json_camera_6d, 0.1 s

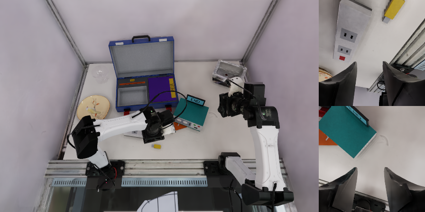R 294 5 793, -22 -23 95, 94 -29 14, 43. L -68 156 901, -2 40 92, 22 90 -39, 41. Camera 962, -3 -50 -86
{"right": {"position": [0.294, 0.005, 0.793], "rotation": [-0.245, -0.927, -0.284, 0.945, -0.294, 0.144], "gripper": 0.043}, "left": {"position": [-0.068, 0.156, 0.901], "rotation": [0.974, -0.200, 0.104, 0.225, 0.895, -0.385], "gripper": 0.041}}

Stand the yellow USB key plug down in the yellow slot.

{"right": {"position": [0.317, -0.010, 0.776], "rotation": [-0.201, -0.941, -0.273, 0.965, -0.239, 0.112], "gripper": 0.044}, "left": {"position": [-0.044, 0.170, 0.909], "rotation": [0.992, -0.071, 0.106, 0.109, 0.904, -0.414], "gripper": 0.041}}
